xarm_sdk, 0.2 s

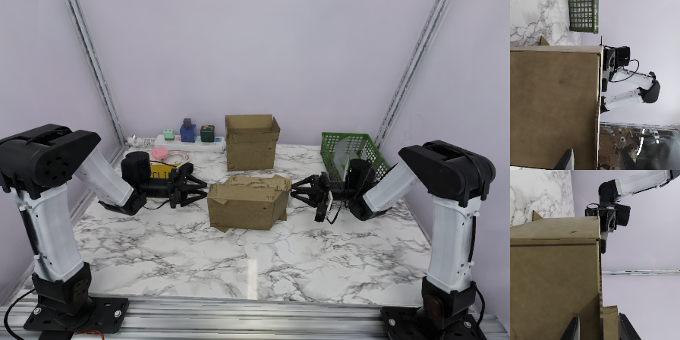R 310 -107 132, -1 100 -4, 3 4 100, 29. L 293 163 137, 6 -100 -6, 4 -6 100, 33. Camera -207 31 640, 77 -2 -64, 1 -100 5
right.set_servo_cartesian([310.5, -107.2, 132.3, 92.3, -1.6, -179.7])
right.set_gripper_position(272)
left.set_servo_cartesian([292.9, 162.7, 137.1, 93.5, 1.8, 3.7])
left.set_gripper_position(308)

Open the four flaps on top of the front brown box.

right.set_servo_cartesian([313.4, -102.6, 133.7, 92.8, -1.4, -181.0])
left.set_servo_cartesian([308.3, 143.1, 134.6, 93.2, 1.3, 5.0])
left.set_gripper_position(304)
